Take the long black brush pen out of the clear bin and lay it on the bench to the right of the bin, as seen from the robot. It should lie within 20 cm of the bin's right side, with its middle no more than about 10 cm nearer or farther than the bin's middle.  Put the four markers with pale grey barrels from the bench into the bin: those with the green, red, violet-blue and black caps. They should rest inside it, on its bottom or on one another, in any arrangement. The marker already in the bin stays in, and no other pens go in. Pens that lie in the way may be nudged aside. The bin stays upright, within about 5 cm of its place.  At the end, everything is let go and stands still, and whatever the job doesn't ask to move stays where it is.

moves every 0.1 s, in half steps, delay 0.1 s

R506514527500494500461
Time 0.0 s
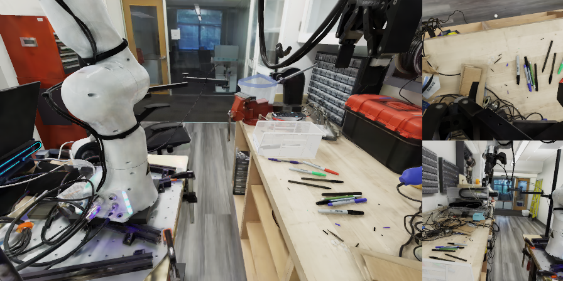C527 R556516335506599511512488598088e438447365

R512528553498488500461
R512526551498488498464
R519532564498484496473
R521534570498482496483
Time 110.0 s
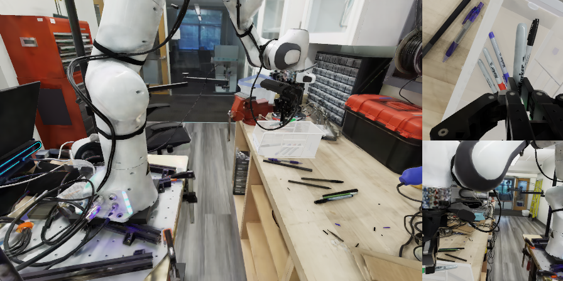C527 R579583455505600504460498592011e486464396

R498486496496492498490
R498486496496492498490
R498486496496494498490
R496490494
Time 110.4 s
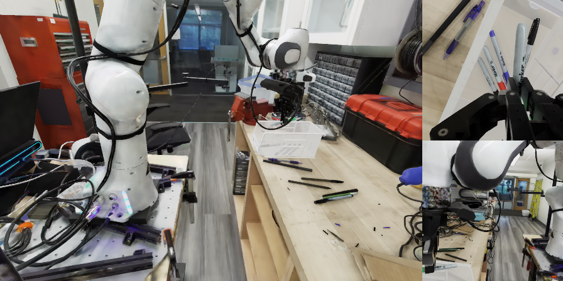C527 R580582456506600504458499591011e485463396

R496494494
R494498494
R494502494
R496502496
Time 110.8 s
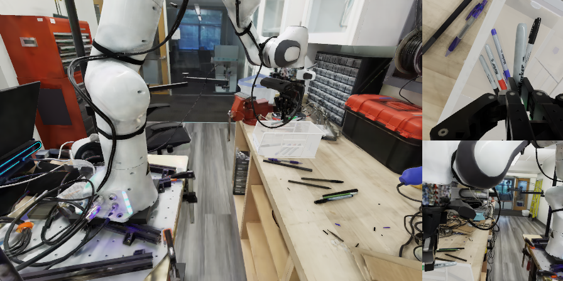C527 R580580455507600503457500590011e485463396

R496502498
hold
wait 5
R507524509500488500490
R517548519500476500490
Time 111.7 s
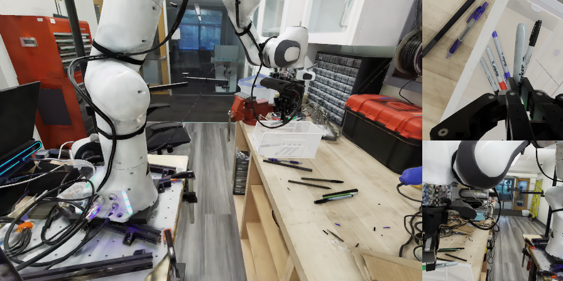C527 R579581455506600503456500590011e485463396

R520578524500464500490
R526602528502456500490
R530592526504464498490
R533596521504464498490
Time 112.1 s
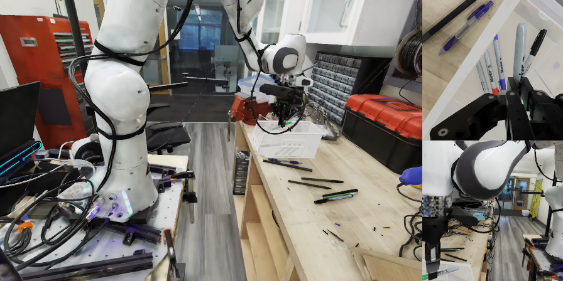C527 R578589456504600502442501581011e487466398

R533588517504464498490
R531574516504470498490
R529568516506480496490
R529562516506488496490
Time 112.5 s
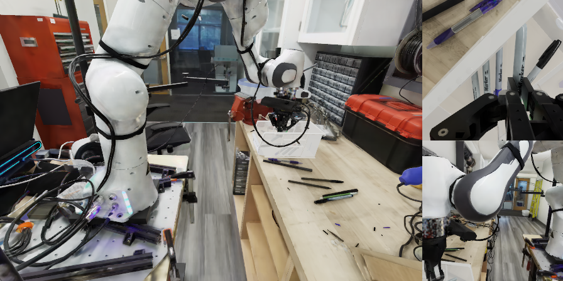C527 R579601456503600502428501570011e493471400

R527556516506492496490
R525548516506496498490
R525542516506498498490
R525538516506498498490
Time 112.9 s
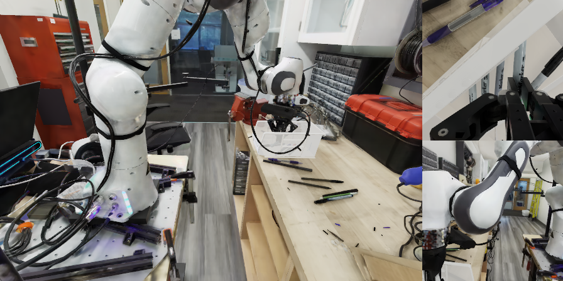C527 R579606456503600503426501568011e495474401

R525536516506500496490
R525536516506500496490
R523534514
R523530514
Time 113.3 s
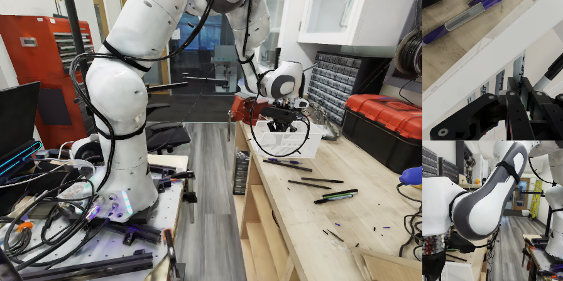C527 R579609456504600503426501567011e496475402

R523526514
R523522514
R523520514
R523518514504500498514
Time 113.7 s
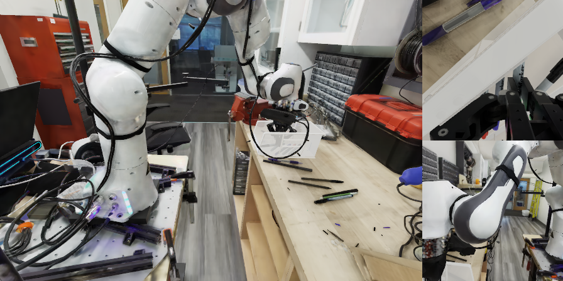C527 R579611456504600503426501567011e497476402

R523518514504500498509
R521516512504500498509
R515514507
R508508505
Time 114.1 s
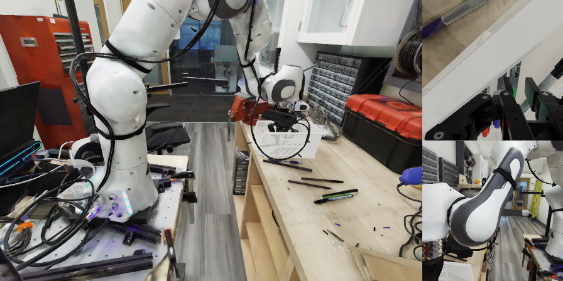C527 R581613458504600504426500567021e499478402

hold
R498496502
R496494500
R496494498
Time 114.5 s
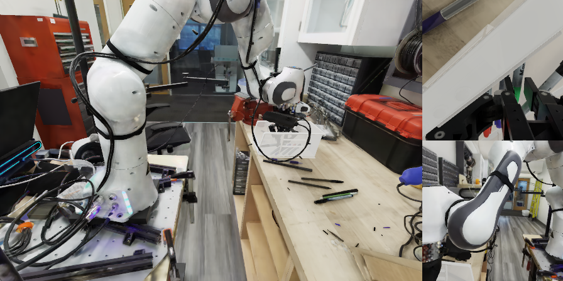C527 R583614458505600505426500567020e500479402

R496496496
R496496496
R496496496
R496496496
R496496496
R496496496
R496474496
R496450496
R496422496500502502500
R494402494
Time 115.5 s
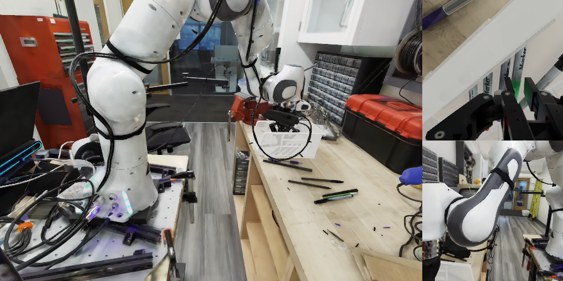C527 R583611459506600506426500567020e499478402

R494380494500506504500
R494366494502508506500
R494360494501510508500
R496356498503512508500
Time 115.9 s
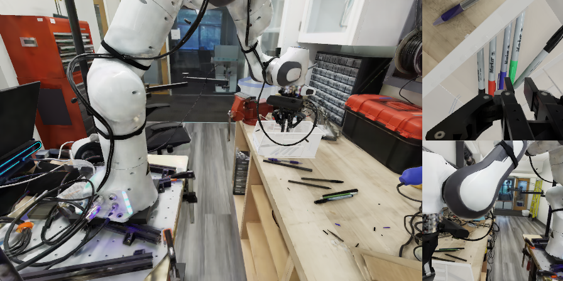C527 R585594458506600505426501567020e494471399

R496358504505512508540
R497360508505514508540
R493404510505512508540
R493448512506510506540
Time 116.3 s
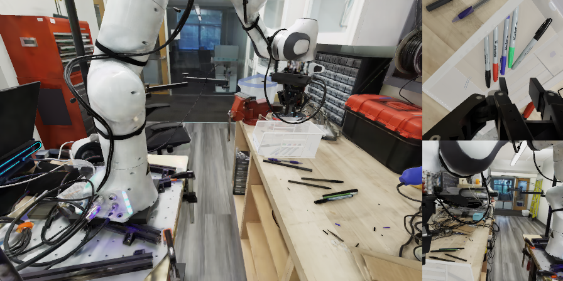C527 R586572457505600506428500569036e488464395

R491486511504508506540
R491506511503508508539
R491510511503508508530
R493510512504508506521
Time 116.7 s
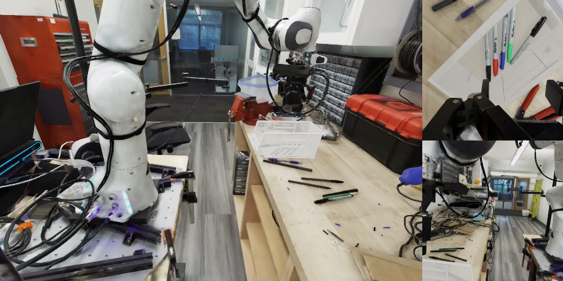C527 R586567457505600506428499570072e486463393

R497508512504506504512
R499506510
R502502506
R504500504
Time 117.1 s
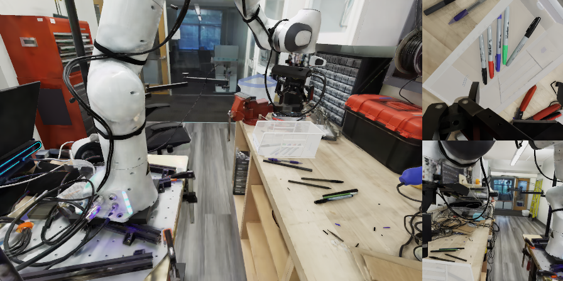C527 R584568458503600507430497572088e486463393

R504498502
R504498500
hold
hold
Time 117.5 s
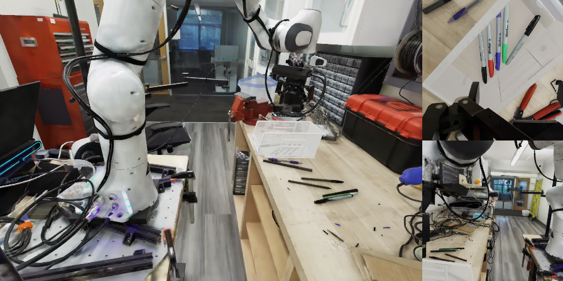C527 R585568459503600508431496572088e487463394

hold
hold
hold
hold
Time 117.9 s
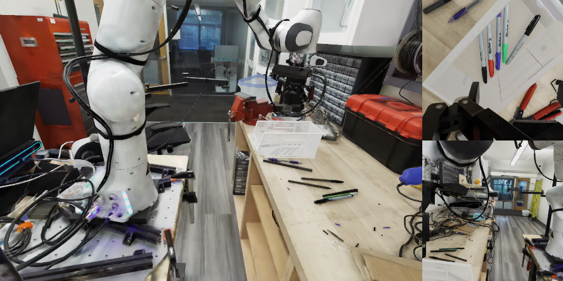C527 R585568459503600508431496572088e487463394

hold
hold
hold
hold
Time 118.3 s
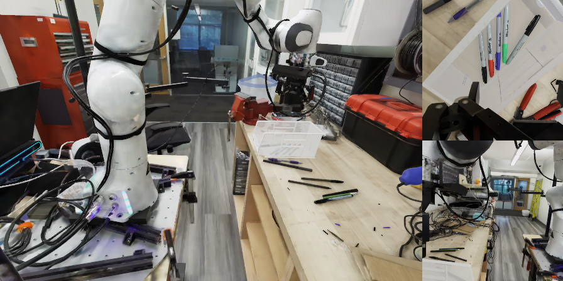C527 R585568459503600508431496572088e487463394

hold
hold
hold
hold
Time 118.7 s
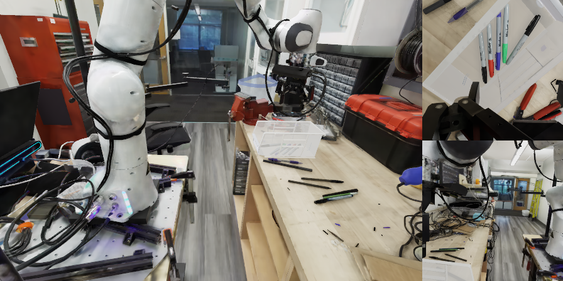C527 R585568459503600508431496572088e487463394

done
